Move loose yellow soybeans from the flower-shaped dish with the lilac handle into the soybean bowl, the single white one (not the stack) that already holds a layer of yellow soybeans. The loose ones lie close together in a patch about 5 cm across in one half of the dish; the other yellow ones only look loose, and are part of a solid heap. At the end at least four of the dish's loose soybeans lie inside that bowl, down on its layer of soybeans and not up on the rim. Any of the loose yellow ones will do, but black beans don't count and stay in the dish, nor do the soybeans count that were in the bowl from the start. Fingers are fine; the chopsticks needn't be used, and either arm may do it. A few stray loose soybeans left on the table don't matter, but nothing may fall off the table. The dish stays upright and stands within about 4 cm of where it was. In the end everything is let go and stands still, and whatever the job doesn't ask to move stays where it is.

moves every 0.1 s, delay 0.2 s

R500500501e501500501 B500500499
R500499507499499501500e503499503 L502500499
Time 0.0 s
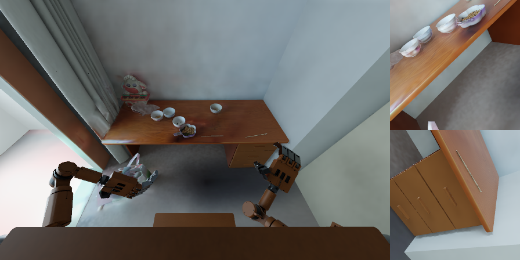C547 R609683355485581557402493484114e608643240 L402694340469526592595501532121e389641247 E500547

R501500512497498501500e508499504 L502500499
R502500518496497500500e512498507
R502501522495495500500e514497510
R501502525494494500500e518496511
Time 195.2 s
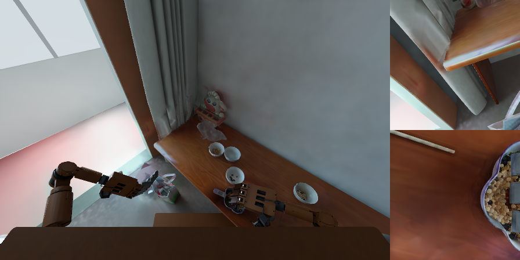C548 R576706285535588468511462408081e642626205 L402693338468526591594501533121e390641244 E500547

R503501498
R503500498
R503500498
R502501499
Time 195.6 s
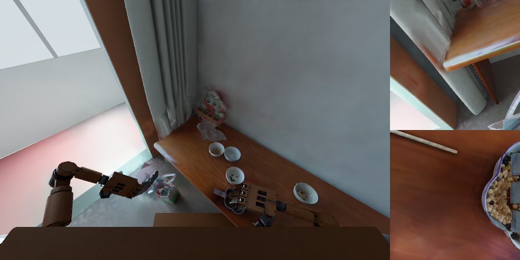C548 R577706284535588467511462408081e642625205 L402693338468526591594501533121e390641244 E500547

R501502499
R500502499
hold
hold
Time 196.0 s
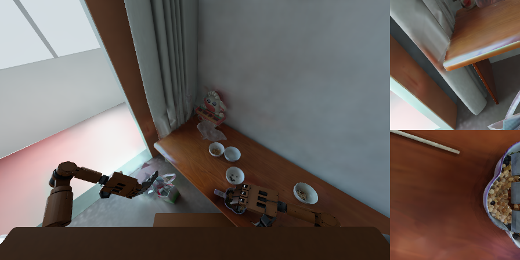C548 R578706284535588467511462408081e642625204 L402693338468526591594501533121e390641244 E500547

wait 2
R499502501
R496503503
R495503503500500499496
R494504503
R495504503500500499496
R495503503
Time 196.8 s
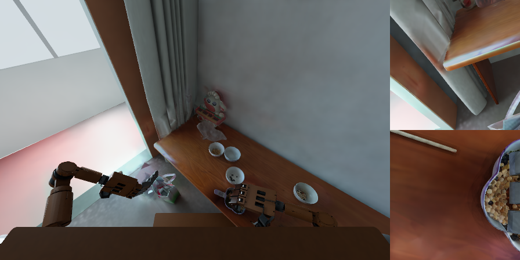C548 R576707285535588467511461408075e641626205 L402693338468526591594501533121e390641244 E500547

R495504503500500500495
R495504503
R495505502500499500495
R495504502
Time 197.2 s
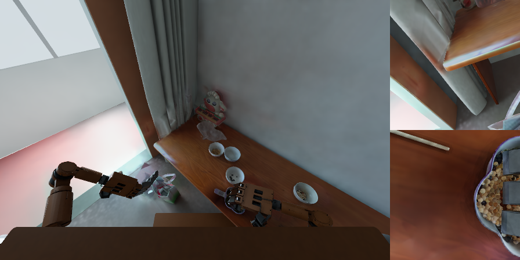C548 R574708286535588467511461408066e640628207 L402693338468526591594501533121e390641244 E500547

R495505502500500499495
R496505503
R498504501500500500495
hold
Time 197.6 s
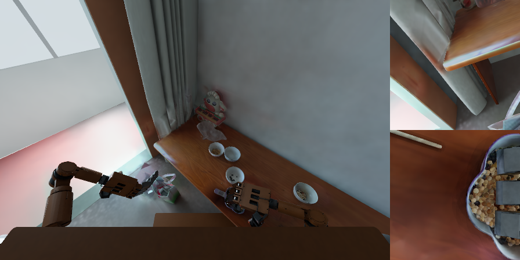C548 R572710288535588467511461408057e638629208 L402693338468526591594501533121e390641244 E500547

hold
hold
hold
hold
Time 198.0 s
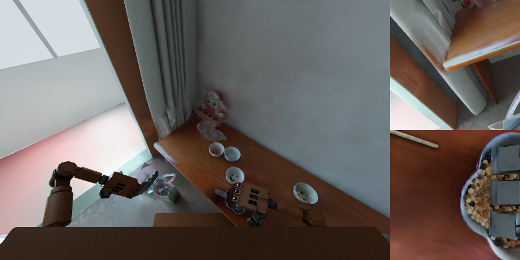C548 R571710288535588468511462408051e638629209 L402693338468526591594501533121e390641244 E500547

R500497500499500498500
R499495500498500496500
R500492500499500497500
R501488500
R501488500
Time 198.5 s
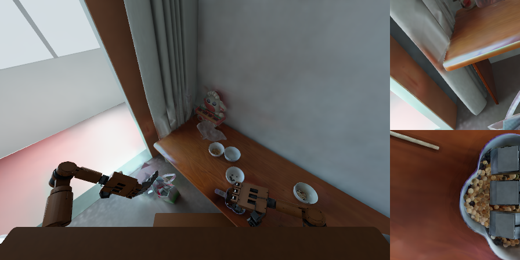C548 R571709288538586466510460409052e639629209 L402693337468526591594501533121e390641244 E500547

R501489500
R499485501
R498482501
R493480504
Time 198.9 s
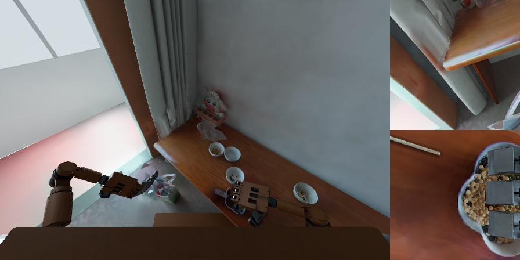C548 R570704287538586466510459409052e642628209 L402693338468526591594501533121e390641244 E500547

R489480506
R488482507
R490485506
R495491504
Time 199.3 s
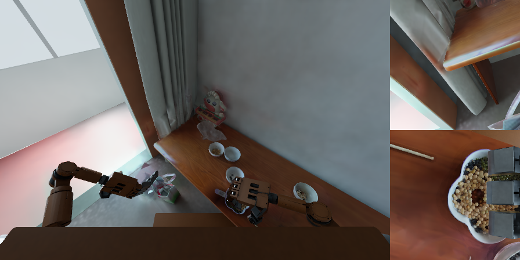C548 R566695289538586466510459409052e644627211 L402693338468526591594501533121e390641244 E500547

R499498502
hold
hold
hold
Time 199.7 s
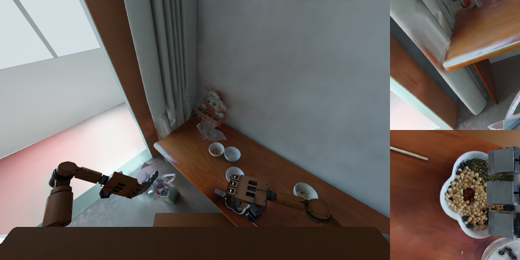C548 R565692291538586466510460409052e644627212 L402693338468526591594501533121e390641244 E500547

hold
R506500497500501501512
R511501496501502501512
R509502494500502501500
R508502495500501501512
R508503495500501501513
R508503495
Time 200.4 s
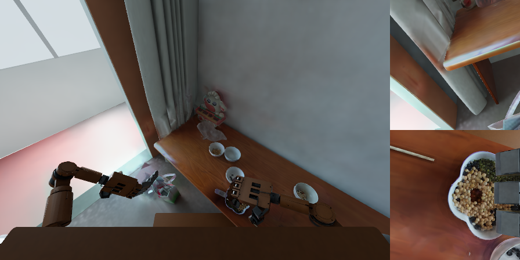C548 R569693288537587466509461408073e645625209 L402693338468526591594501533121e390641244 E500547

R507503495
R506502496500500501500
R506502496
R505502497
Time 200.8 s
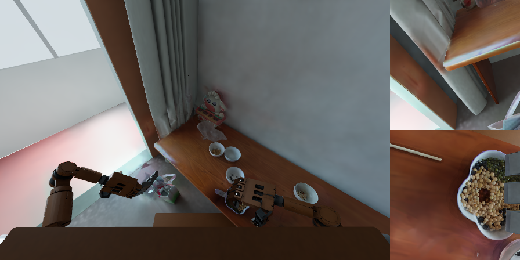C548 R572695287536587466508461408076e646624206 L402693338468526591594501533121e390641244 E500547

R503501498
R503502498500500500506
R503503498500500500506
R503503498
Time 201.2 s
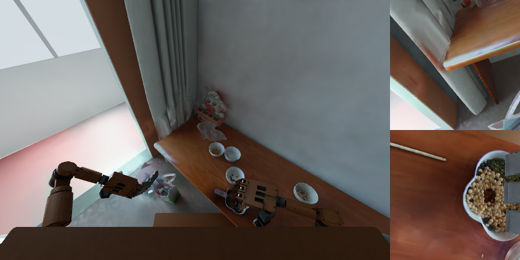C548 R573695286536587466508461408081e646623205 L402693338468526591594501533121e390641244 E500547

R503503499
R502502499
R501502499
R501502498
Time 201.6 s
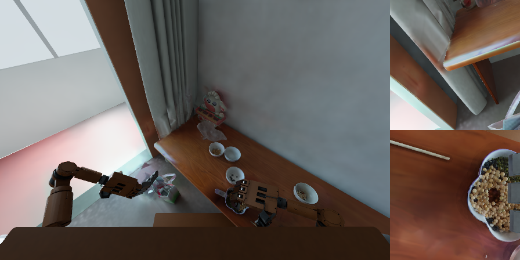C548 R575696285536587466508461408081e647623204 L402693338468526591594501533121e390641244 E500547

R502502498
R502502499
R501502499
R500503500
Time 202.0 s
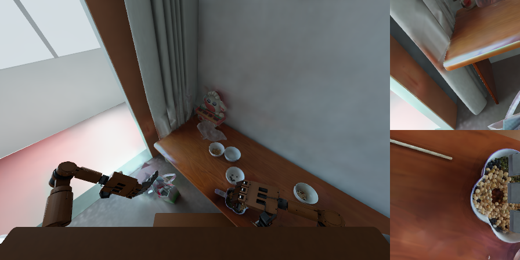C548 R576697285536587466508461408081e646622204 L402693338468526591594501533121e390641244 E500547

R500503500
R501503500
R500503499
R500503499
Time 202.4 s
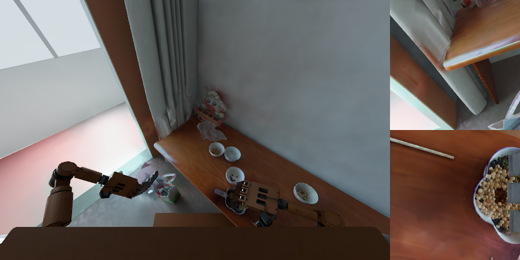C548 R576699285536587466508461408081e646623204 L402693338468526591594501533121e390641244 E500547

R500502500
hold
hold
hold
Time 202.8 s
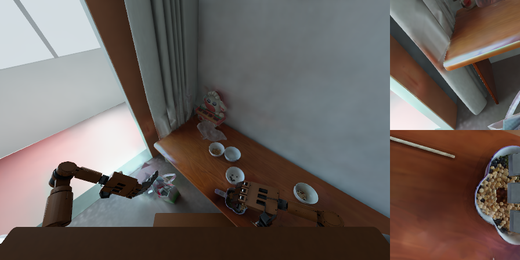C548 R576700285536587466508461408081e646623204 L402693338468526591594501533121e390641244 E500547

hold
R502502499
R503503499
R503503499
R503503499
R502503499
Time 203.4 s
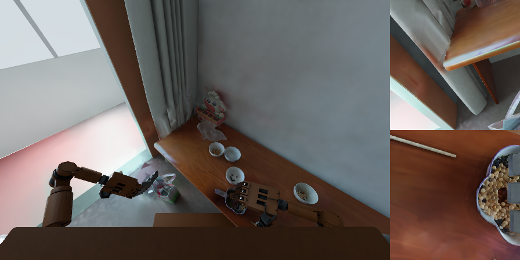C548 R577700284536587466508461408081e646623204 L402693338468526591594501533121e390641244 E500547

R501502499
R500502500
R500503500
R500503499
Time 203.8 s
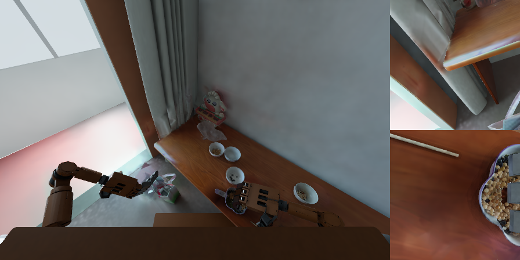C548 R578701284536587466508461408081e645623203 L402693338468526591594501533121e390641244 E500547

R500502500
R500502500
R500503499
R500503500
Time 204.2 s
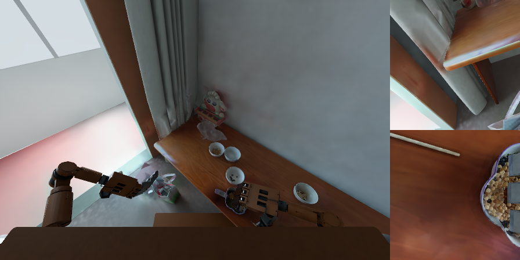C548 R578703284536587466508461408081e645623203 L402693338468526591594501533121e390641244 E500547

R500502500
R500503500
R500503500
R500503500
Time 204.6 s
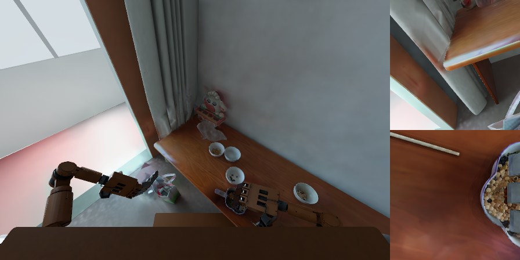C548 R578703284535587466508461408081e644624204 L402693338468526591594501533121e390641244 E500547

R500502500
hold
hold
hold
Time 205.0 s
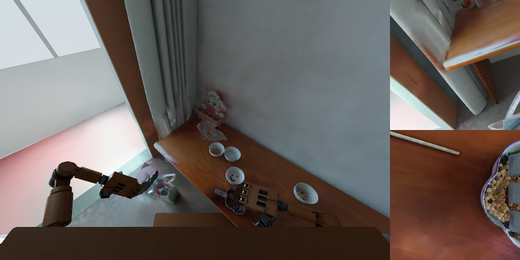C548 R578704284535587466508461408081e644624204 L402693338468526591594501533121e390641244 E500547

hold
R500496500
R500492500
R500494499
R500497498
R499500498
R500502499
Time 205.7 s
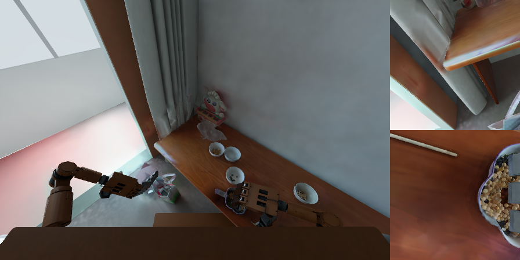C548 R577702284535587466509461408081e645623203 L402693338468526591594501533121e390641244 E500547

R500503500
R500503500
hold
R499501500
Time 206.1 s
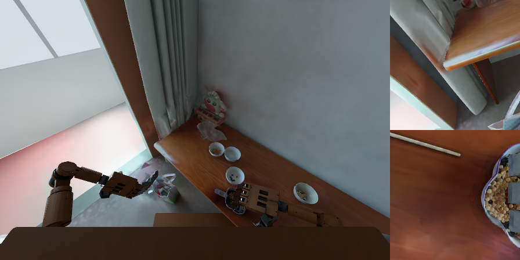C548 R578704284536587466508461408081e644623203 L402693338468526591594501533121e390641244 E500547

R499502500
R500503500
R500502499
hold
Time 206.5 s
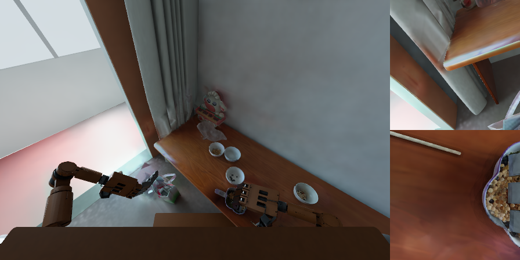C548 R578704284536587466508461408081e644624203 L402693338468526591594501533121e390641244 E500547

hold
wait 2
R500501500
R500503500
R499503500
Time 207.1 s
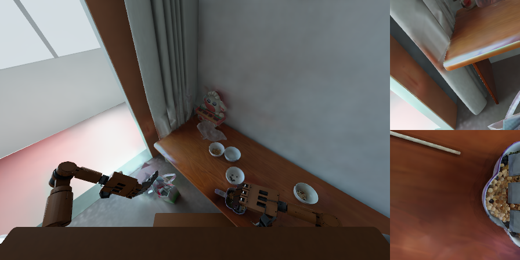C548 R578704284535587466508461408081e644624203 L402693338468526591594501533121e390641244 E500547

R500503500
R500503500
R500503500
R500503500
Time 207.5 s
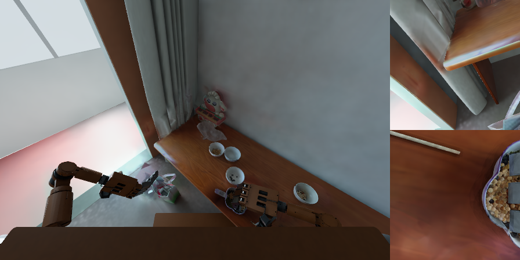C548 R578705284535587466508461408081e643624203 L402693338468526591594501533121e390641244 E500547

R500503500
R500503500
R501503500
R501502500
